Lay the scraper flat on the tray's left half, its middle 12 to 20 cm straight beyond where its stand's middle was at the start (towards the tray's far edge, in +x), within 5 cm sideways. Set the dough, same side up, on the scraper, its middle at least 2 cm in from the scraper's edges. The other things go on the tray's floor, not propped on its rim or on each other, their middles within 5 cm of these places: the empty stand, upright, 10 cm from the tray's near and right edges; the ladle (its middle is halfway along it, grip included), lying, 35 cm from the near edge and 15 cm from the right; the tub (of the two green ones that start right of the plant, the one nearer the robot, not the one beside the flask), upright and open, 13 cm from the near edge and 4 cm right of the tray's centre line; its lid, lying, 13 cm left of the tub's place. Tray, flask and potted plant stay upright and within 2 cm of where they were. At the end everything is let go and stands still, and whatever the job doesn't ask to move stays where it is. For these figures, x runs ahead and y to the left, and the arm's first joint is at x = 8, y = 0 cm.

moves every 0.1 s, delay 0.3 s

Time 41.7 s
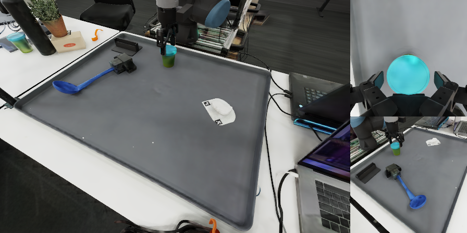C553 R495584403500600500456500410084

R500493500500500500460
R500487500500500500460
R500483500
R500485500
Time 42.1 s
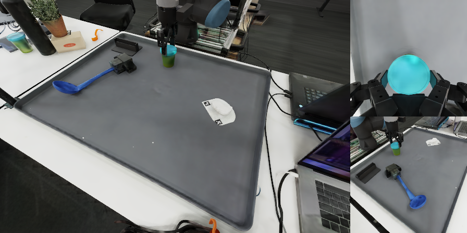C553 R495583403500600500456500410069

R500491500
R500496500
hold
hold
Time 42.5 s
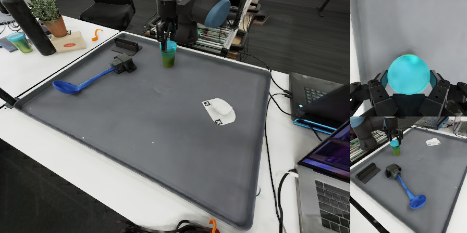C553 R495578403500600500456500410069

hold
R512500495
R523501489
R541502480
R551502475
R558508472
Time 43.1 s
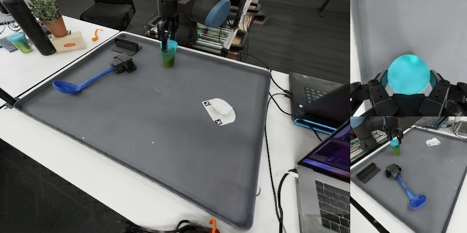C553 R499578402500600500456500410069

R558513472
R540529480
R524540488
R507544497
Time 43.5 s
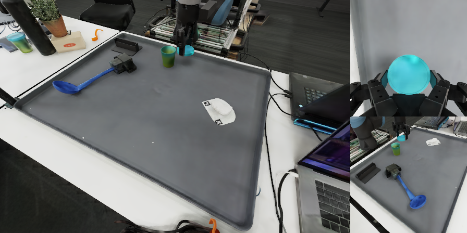C553 R518581392500600500456500410069

R504539499
R501528501
R501520501
R500509501
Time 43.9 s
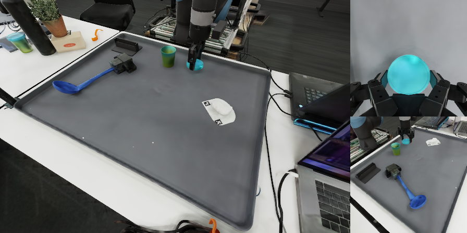C553 R524594389500600500456500410069

R500505501
R500501501
R501501501
hold
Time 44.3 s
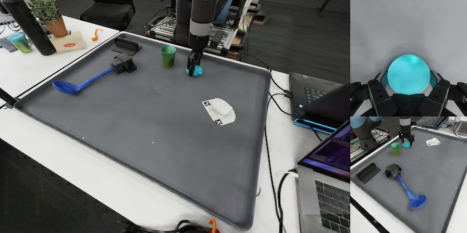C553 R524599389500600500456500410069

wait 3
R500501501500500500516
R500500501500500500516
R500490501500500500516
R500479500500500500512
R499462499
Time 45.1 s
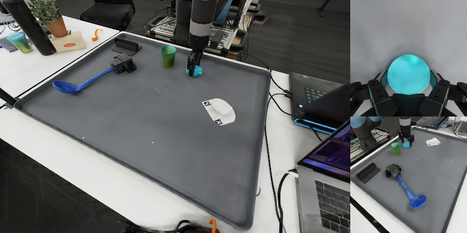C553 R524599389500600500456500410073

R499454499
R499449499
R500451499
R500460499
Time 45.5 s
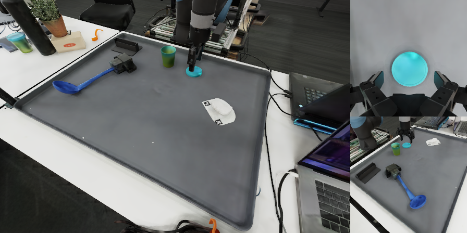C553 R524588389500600500456500410085

R499468498
R499483499
R499491499
hold
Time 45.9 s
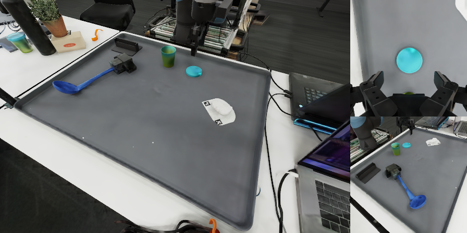C553 R524574389500600500456500410085

hold
hold
hold
hold
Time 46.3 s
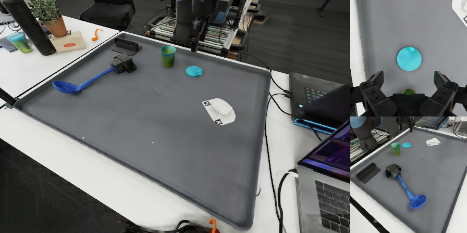C553 R524572389500600500456500410085

hold
hold
hold
hold
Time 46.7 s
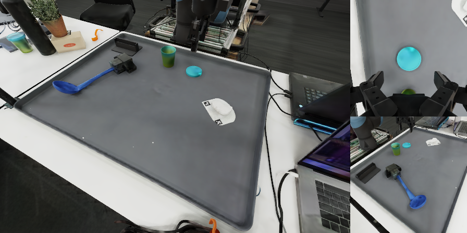C553 R524572389500600500456500410085

hold
hold
hold
hold
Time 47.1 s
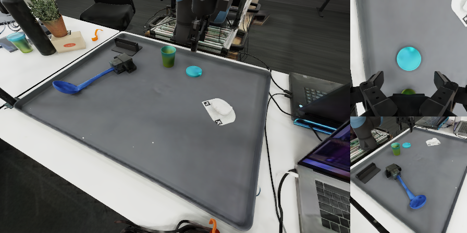C553 R524572389500600500456500410085

done
